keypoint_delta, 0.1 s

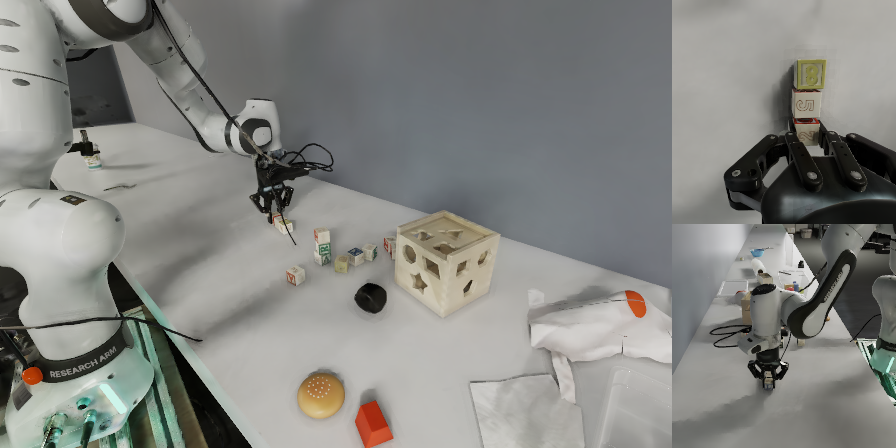R -206 441 916, -1 100 -1, -81 -2 -59, 30. Camera 460, -2 46 89, 100 4 0

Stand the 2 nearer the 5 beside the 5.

R499502496481499483530501519
